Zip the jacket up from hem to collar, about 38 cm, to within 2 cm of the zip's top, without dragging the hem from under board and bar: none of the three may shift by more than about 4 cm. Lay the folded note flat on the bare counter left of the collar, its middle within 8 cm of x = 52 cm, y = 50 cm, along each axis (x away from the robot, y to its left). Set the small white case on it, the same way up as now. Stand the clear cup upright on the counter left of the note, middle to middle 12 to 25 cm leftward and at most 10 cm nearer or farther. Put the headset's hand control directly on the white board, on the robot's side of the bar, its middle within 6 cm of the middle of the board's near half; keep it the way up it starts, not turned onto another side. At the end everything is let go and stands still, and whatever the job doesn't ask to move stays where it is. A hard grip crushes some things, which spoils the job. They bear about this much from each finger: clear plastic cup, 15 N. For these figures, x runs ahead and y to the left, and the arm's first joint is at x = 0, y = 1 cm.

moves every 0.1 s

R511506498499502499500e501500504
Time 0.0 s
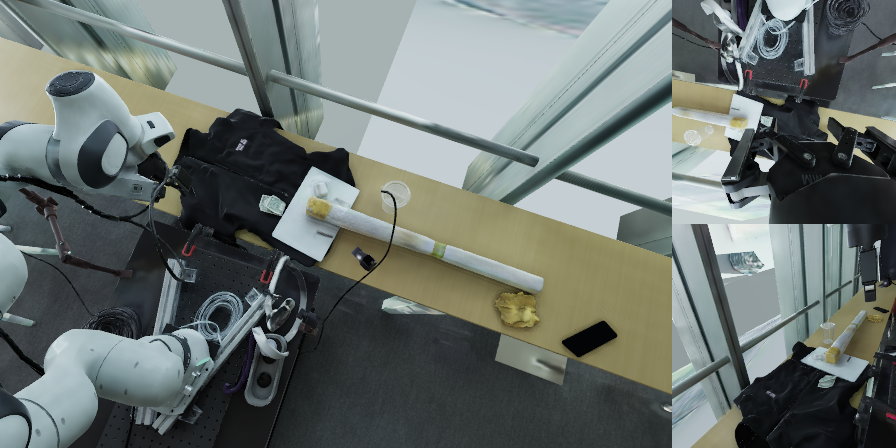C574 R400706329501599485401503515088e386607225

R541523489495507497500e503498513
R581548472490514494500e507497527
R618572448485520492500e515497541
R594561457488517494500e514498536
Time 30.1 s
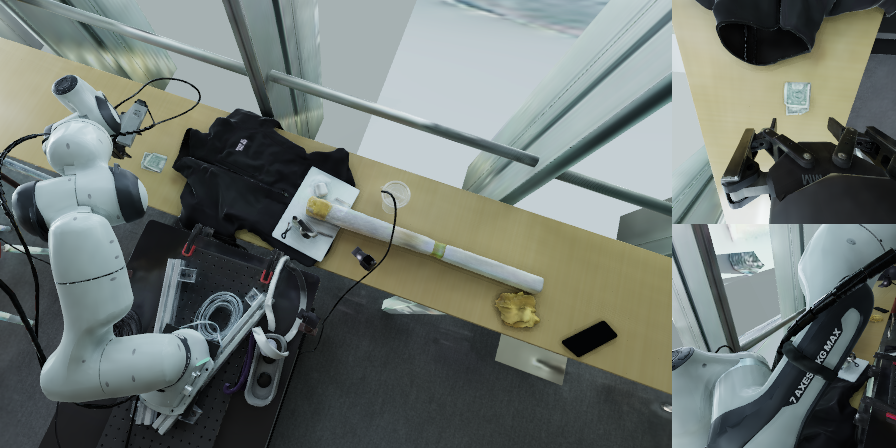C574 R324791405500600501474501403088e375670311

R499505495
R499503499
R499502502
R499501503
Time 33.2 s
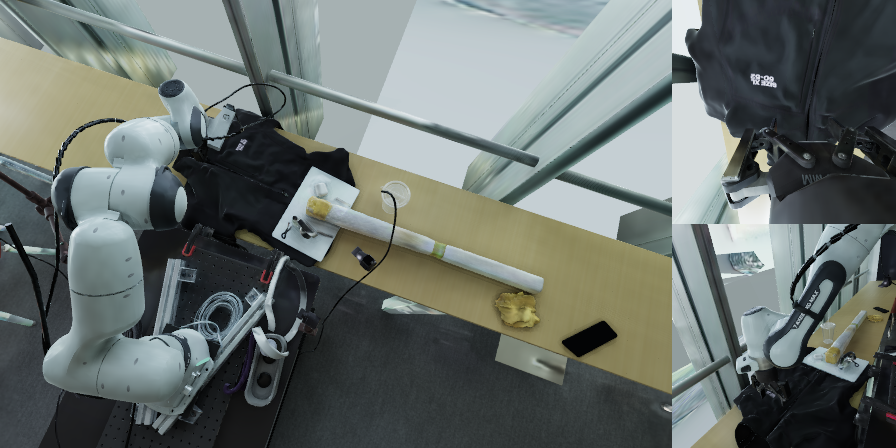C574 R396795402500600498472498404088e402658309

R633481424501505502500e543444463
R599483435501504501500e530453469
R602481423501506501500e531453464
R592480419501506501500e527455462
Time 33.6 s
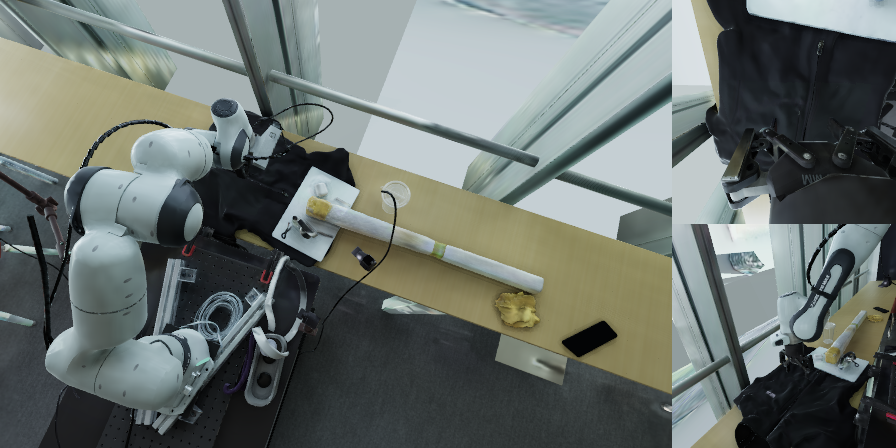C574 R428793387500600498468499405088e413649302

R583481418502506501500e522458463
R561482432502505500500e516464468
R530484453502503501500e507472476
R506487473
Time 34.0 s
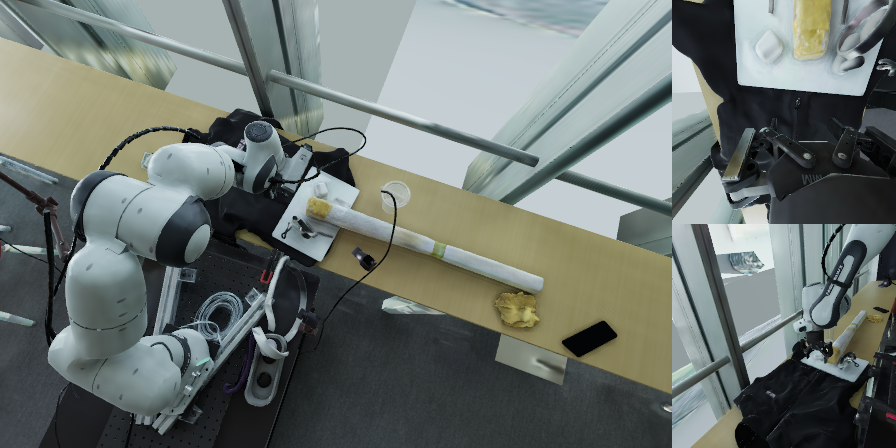C574 R453791369501600499463499407088e420642295

R493489486
R492491490
R495492491
R497492490
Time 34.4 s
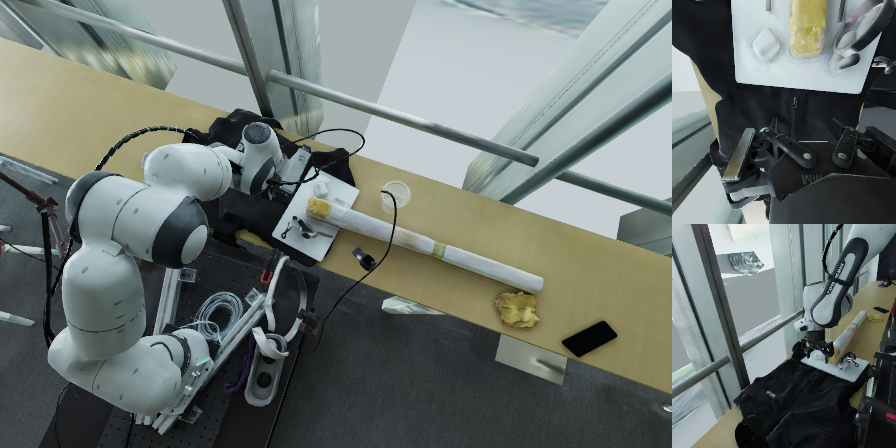C574 R451790368500600500463500407088e420640294

R499493490
R500494491
R501497494
R501499497
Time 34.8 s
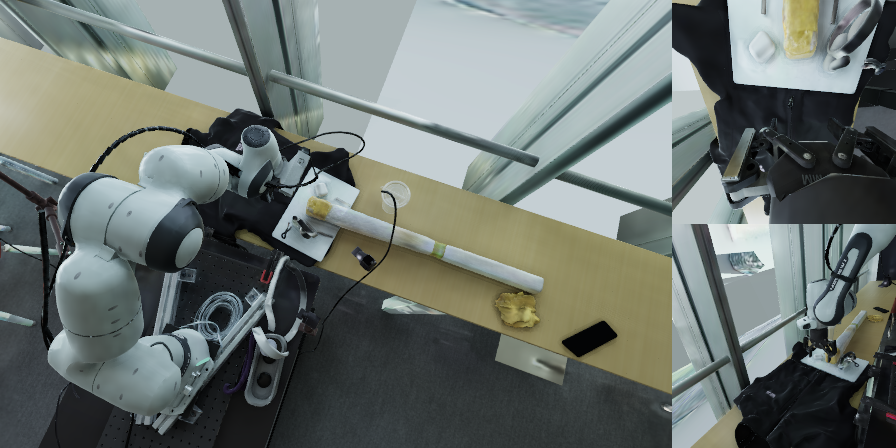C574 R451788365500600500462500407088e419638292

hold
R501502502
R501502502
R501502502
R501502502
R501502502
R501502502
R501502502
R501502502
R502511505500500500460
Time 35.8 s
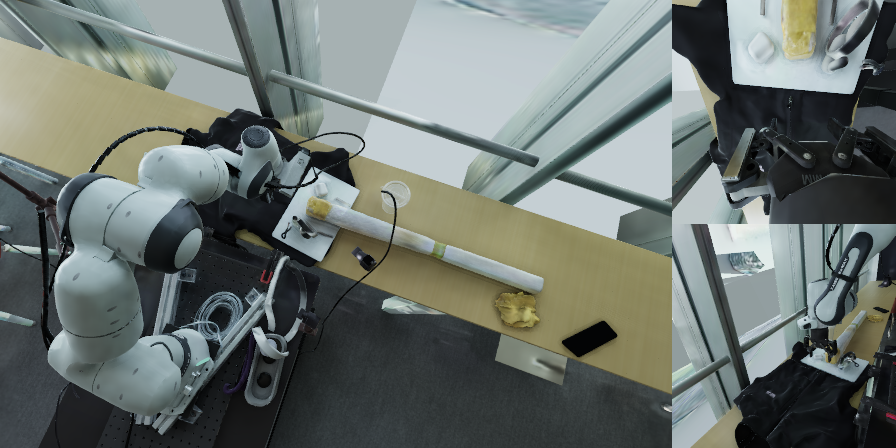C574 R451788365500600500462500407087e419638292

R504520507500500500460
R505529509500500500460
R506534511500500500460
R507536511500500500466
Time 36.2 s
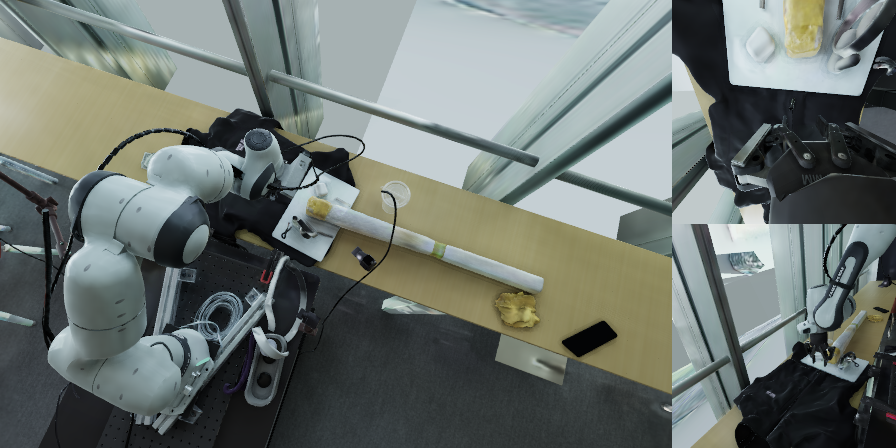C574 R451794366500600500462500407049e420642295

R507535511500500500476
R506525509500500500487
R504522508
R503519507
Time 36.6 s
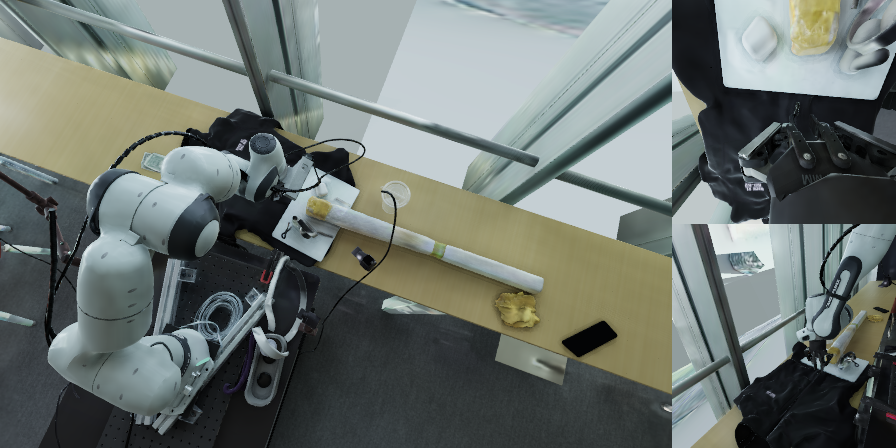C574 R452802367500600500462500407031e422649299

R503516506
R502516505
R502515504
R502514504
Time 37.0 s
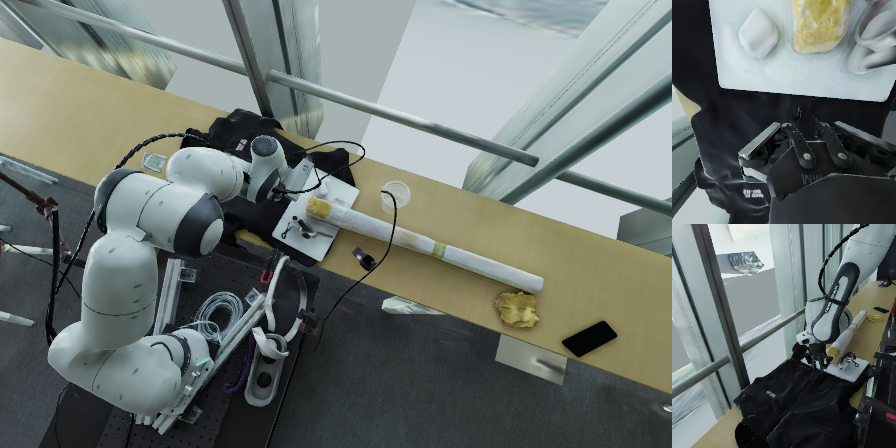C574 R452806367500600500462500407031e423652300

R502513504
R502512504
R502512504
R502510504
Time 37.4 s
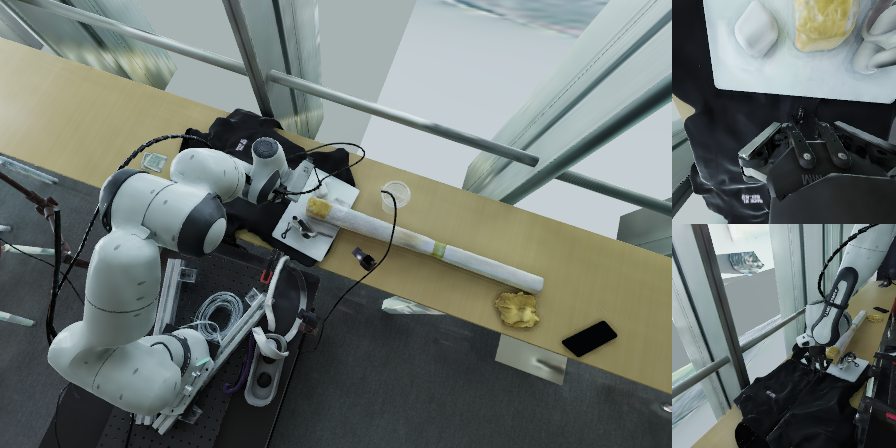C574 R452809368500600500462500407031e423654301

R502508503
R502505503
R501503503
R501502503
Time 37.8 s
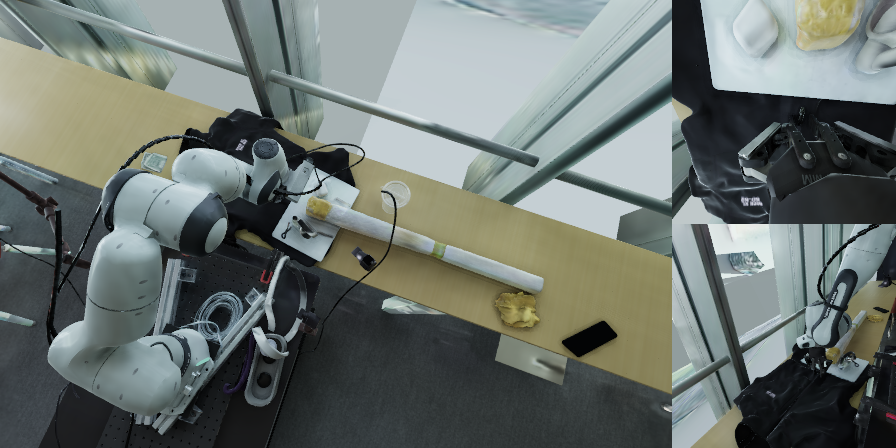C574 R453810368500600500462500407031e423655302

R501502503500500500469
R501502502500500500469
R500502501500500500472
R500502500500500500483
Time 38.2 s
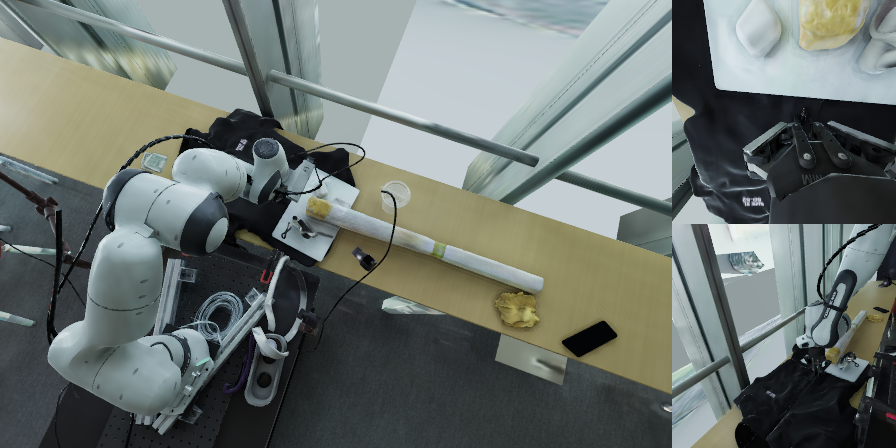C574 R453810368500600500462500407015e423656302

R500501499500500500485
R500501499500500500485
R500501499500500500485
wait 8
R492500502
R485500505
R475500509
R466500513
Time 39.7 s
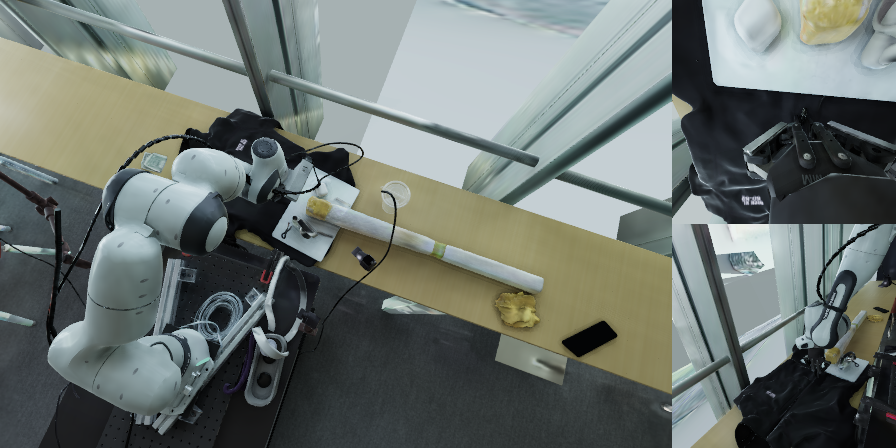C574 R452810369500600500463500407015e423656302

R460500516
R457499517
R457499517
R458499517
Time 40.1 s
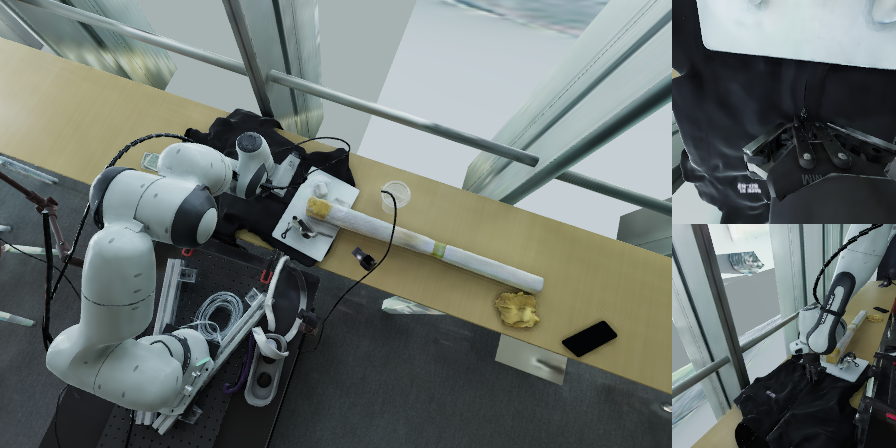C574 R441810373499600500463500407015e418656304

R459499517
R459500516
R460500516
R460500516
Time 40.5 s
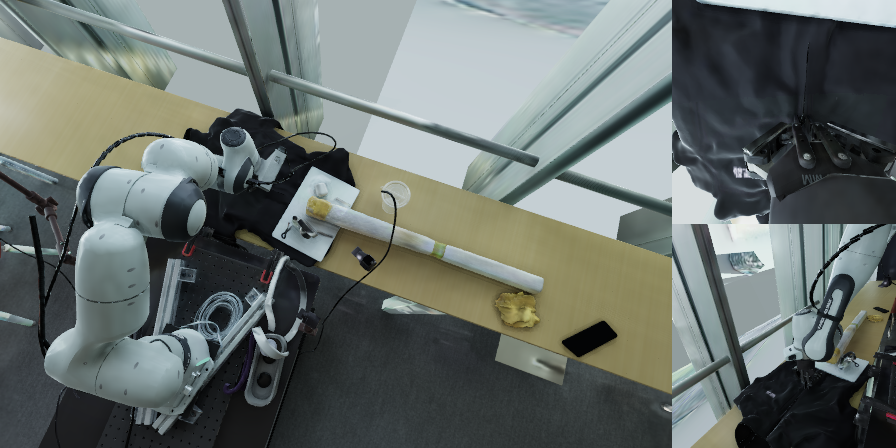C574 R428810378499600501463501407015e411656306

R460499516
R460499517
R460499517
R461499517
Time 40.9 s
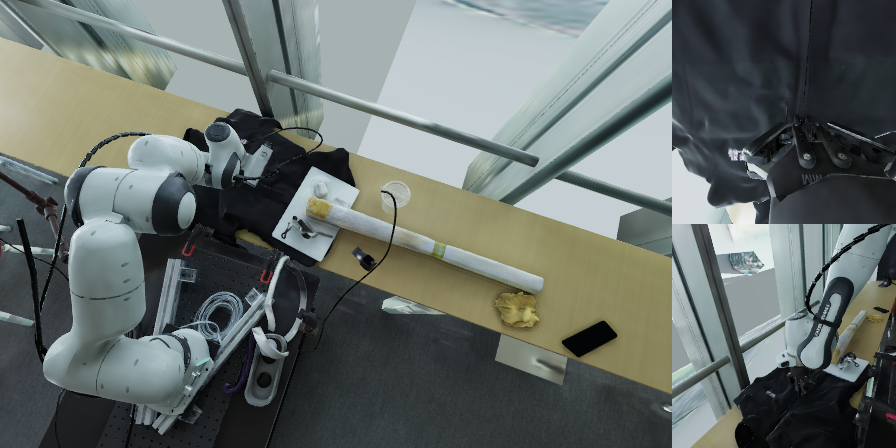C574 R417810383499600502464501407016e406658308

R461499516
R461498517
R461498517
R461498517
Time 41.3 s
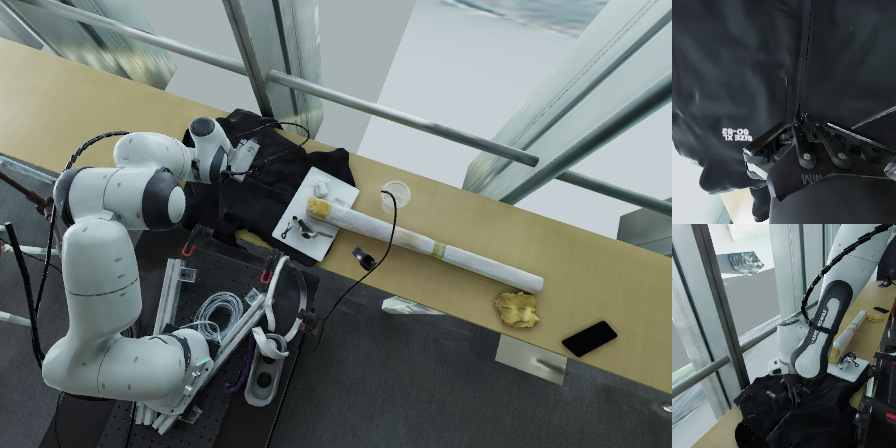C574 R406810387499600502464501407016e400659309

R461498517
R461499517
R461499517
R461499518
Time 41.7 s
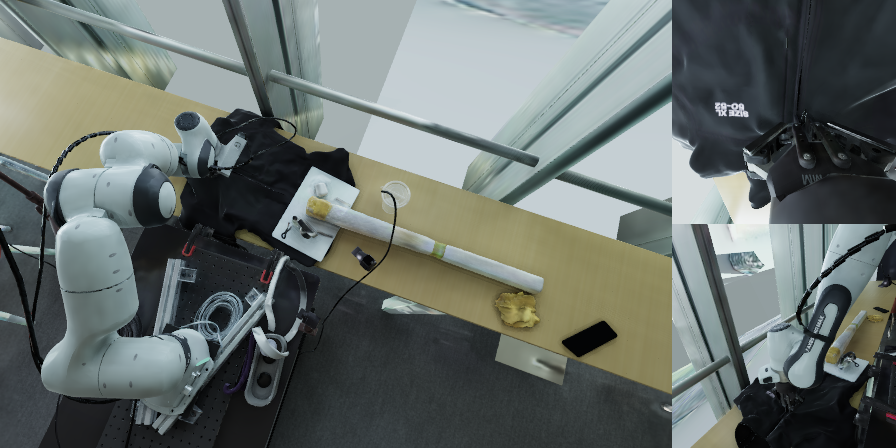C574 R395810391499600502464501407016e394661311

R461499518
R461499518
R461499518
R460498518
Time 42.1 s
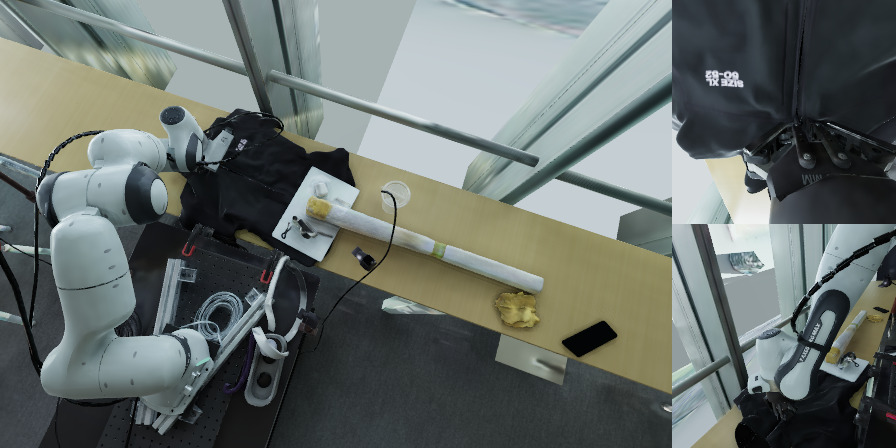C574 R384810396499600502464501407016e389664311

R460498518
R460498519
R462499518
R463499518
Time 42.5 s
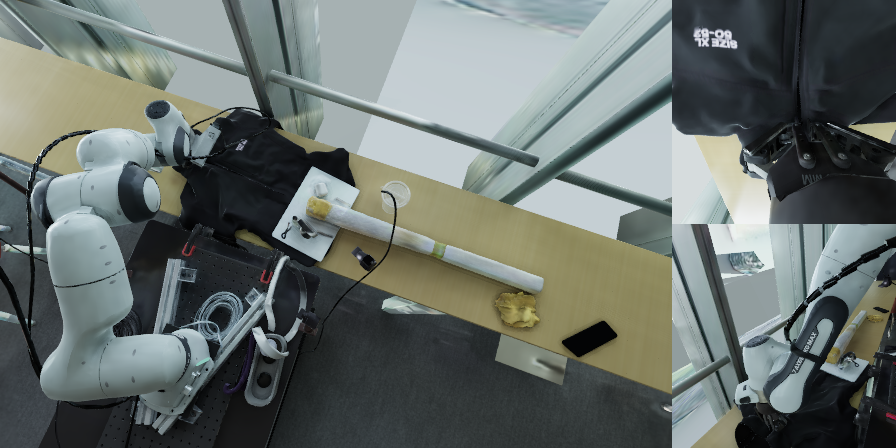C574 R374810400499600501464501407016e384667312

R468499516
R473499514
R476499513
R478498512
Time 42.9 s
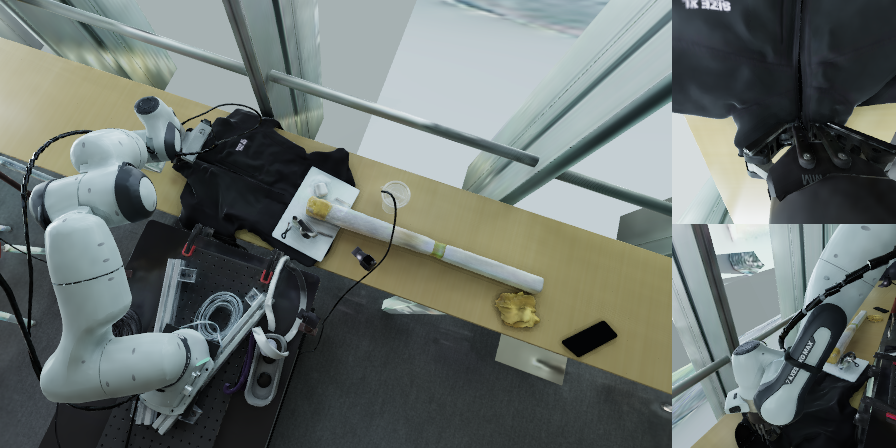C574 R366810403499600501464500407015e380671312

R484498510
R489497508
R494497506
R496497505
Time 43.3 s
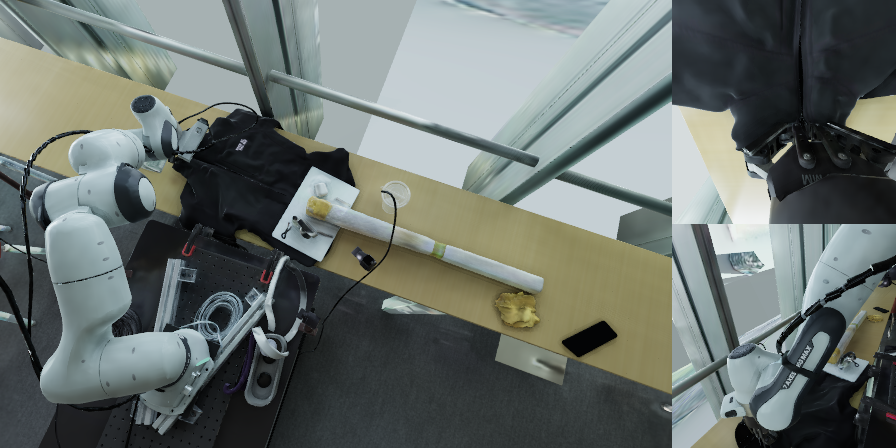C574 R363811404499600500464500407015e379672313

R496496505499502498514
R496496505500502498513
R496496505500501499513
R497498501500501500505
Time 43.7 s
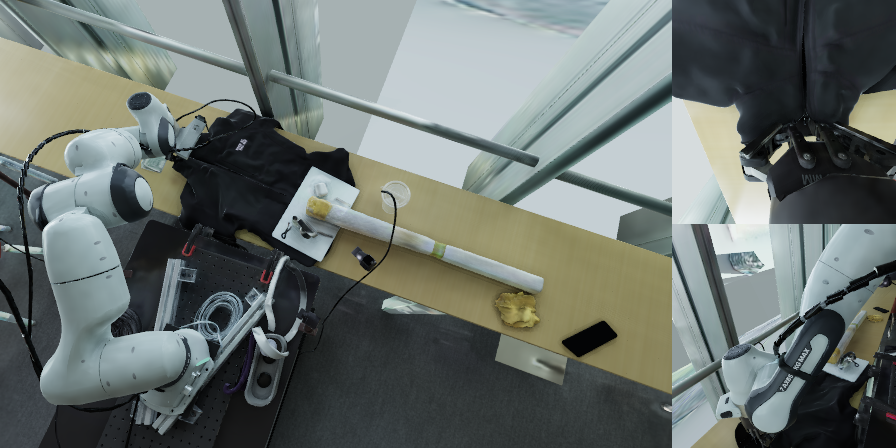C574 R362810406500600501463501407029e377673312

R500500497
R502501496
R503500496
R501500496
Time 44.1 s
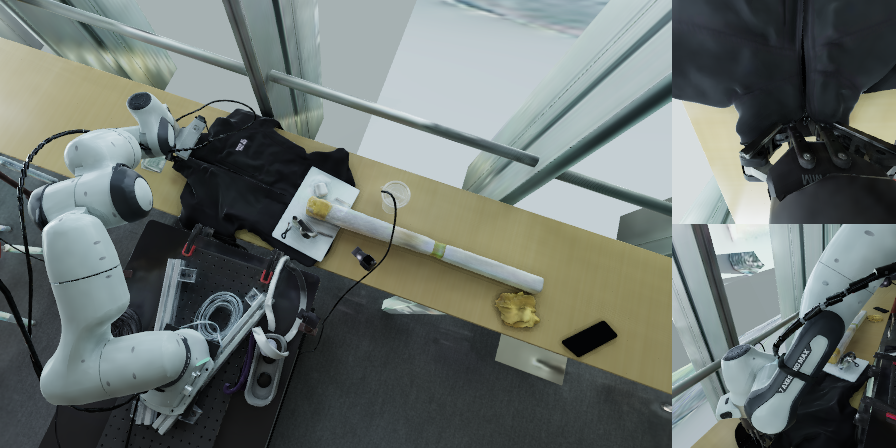C574 R362810406500600501462501407029e377674312

R500499497
R500499497
R500499498
R503482496
R506465494
R514451487499500500540
R521443480499499500540
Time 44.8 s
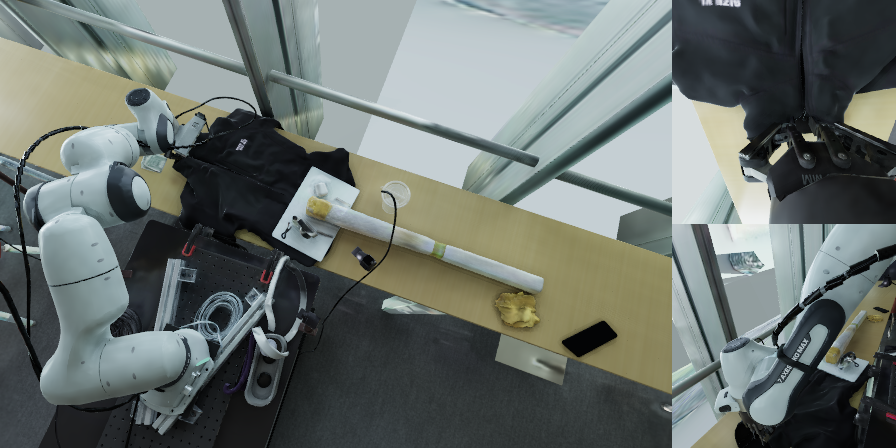C574 R364804406500600501461501408036e378668311

R528441473499499500540
R533444466499498500540
R525460469499497500538
R515475475499497500528
